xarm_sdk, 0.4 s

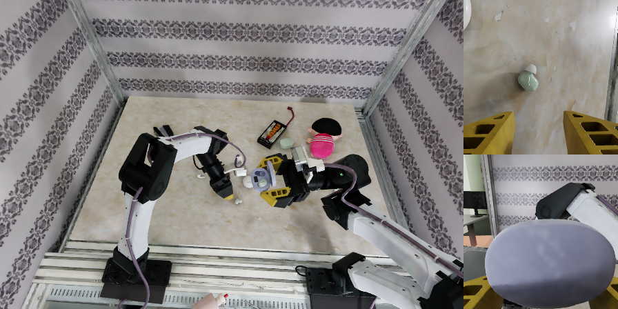R 152 -43 344, -17 98 11, 99 17 1, 58. L 259 40 50, -43 -48 -77, -81 -17 56, 34. Camera -122 17 837, 57 2 -82, 5 -100 1
right.set_servo_cartesian([151.9, -42.6, 343.9, 6.7, -83.9, -87.0])
right.set_gripper_position(526)
left.set_servo_cartesian([259.1, 40.2, 50.3, 144.1, -18.6, -65.5])
left.set_gripper_position(311)

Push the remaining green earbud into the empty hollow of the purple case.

right.set_servo_cartesian([151.9, -42.5, 343.7, 6.5, -83.9, -86.8])
right.set_gripper_position(466)
left.set_servo_cartesian([268.9, 41.8, 30.5, 165.7, -52.0, -104.8])
left.set_gripper_position(310)
